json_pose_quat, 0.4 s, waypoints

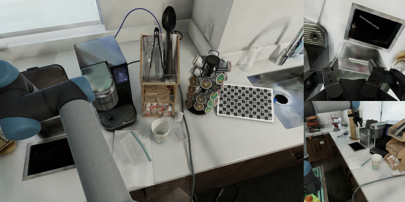R 628 271 297, 24 1 -97, -26 96 -6, 60. Camera 142 -1 912, 57 -15 -80, -27 -96 -1
{"arm": {"position": [0.628, 0.271, 0.297], "rotation": [0.121, -0.134, 0.983, -0.013], "gripper": 0.060}}

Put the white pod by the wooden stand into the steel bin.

{"arm": {"position": [0.553, 0.138, 0.279], "rotation": [0.132, -0.238, 0.962, -0.013]}}
